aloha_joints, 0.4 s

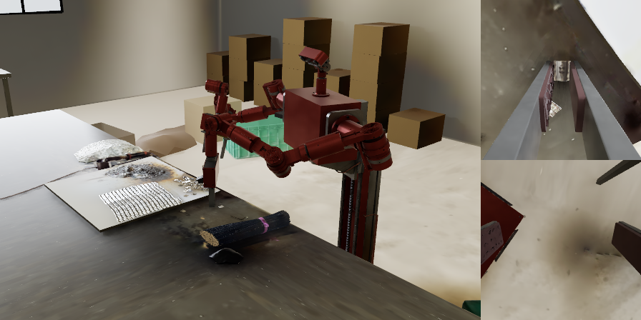R joints 156 -48 -106 -113 79 140 11, 318 -409 10, 21 4 -98, 60 -79 10, 94. L joints -157 -114 148 -50 -46 104 -40, 466 60 -16, 0 0 -100, -38 -93 0, 12. Camera 941 1678 768, -32 -88 -34, -94 34 0
[-2.736, -1.991, 2.587, -0.876, -0.798, 1.812, -0.696, 0.13, 2.726, -0.836, -1.847, -1.974, 1.387, 2.441, 0.201, 1.00]

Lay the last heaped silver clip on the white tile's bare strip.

[-2.751, -1.984, 2.579, -0.897, -0.805, 1.823, -0.686, 0.09, 2.726, -0.836, -1.847, -1.974, 1.387, 2.441, 0.201, 1.00]
